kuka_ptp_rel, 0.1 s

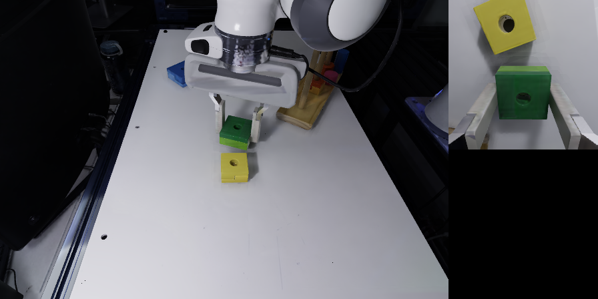R joints 6 20 1 -132 -1 153 -18, 524 61 37, 0 -1 -100, 94 -34 0, 59. Camera 566 465 412, -3 -69 -73, -100 2 1

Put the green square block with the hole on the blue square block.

PTP_REL {A1 -1.11, A2 -0.58, A3 -0.28, A4 1.14, A5 0.24, A6 -1.73, A7 -1.62}
GRIP(18.0)
